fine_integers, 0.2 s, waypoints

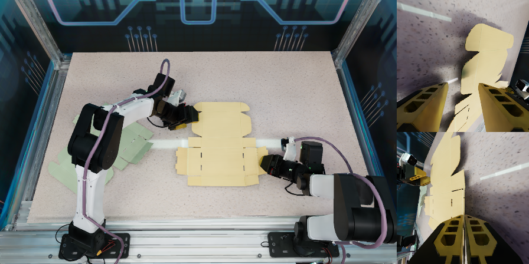R 261 -213 24, 54 62 -57, 7 -71 -70, 1. L 408 30 37, 12 -62 -77, -4 -78 62, 51. Camera -163 7 951, 50 -1 -86, -1 -100 0
26094,-21298,2410,-22628,1903,-6947,90,40782,2953,3745,24620,51,1681,5057

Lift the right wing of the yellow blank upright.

26100,-21298,2415,-22629,1895,-6953,0,40623,826,3247,24464,-294,1717,4546
